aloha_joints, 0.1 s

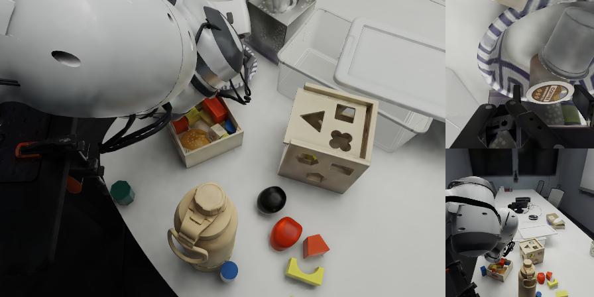R joints -49 75 44 -116 -149 167 66, 508 176 47, 40 42 -81, -71 71 1, 62. Camera 432 -387 663, 4 45 -89, 100 -7 1
[-0.850, 1.313, 0.761, -2.022, -2.606, 2.910, 1.156, 0.71]

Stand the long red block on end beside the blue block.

[-0.852, 1.312, 0.762, -2.027, -2.614, 2.906, 1.152, 0.71]
